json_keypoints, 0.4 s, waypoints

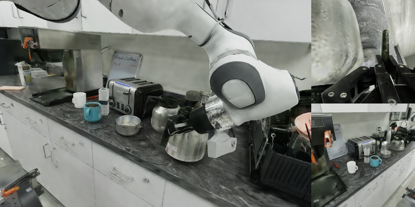R 519 -236 127, -2 76 -65, -95 18 24, 15. Camera 121 -472 396, 74 57 -34, 63 -77 9
{"arm": {"points": [521.4, -326.9, 205.0, 535.1, -239.0, 122.6, 502.1, -232.9, 131.0]}}

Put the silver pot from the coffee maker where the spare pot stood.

{"arm": {"points": [528.8, -329.6, 173.1, 538.4, -236.5, 97.4, 518.8, -233.1, 101.8]}}
